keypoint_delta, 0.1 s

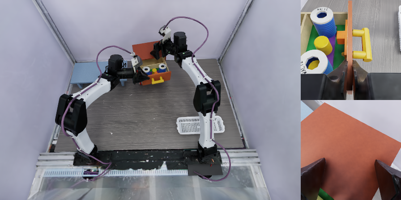R 29 664 747, -71 25 65, 67 0 74, 76. L -24 693 559, 95 20 22, 23 0 -97, 8. Camera 929, -1 86 51, 100 1 0

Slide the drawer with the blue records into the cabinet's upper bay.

R500506499497506494503508501 L497500508498500508502500493
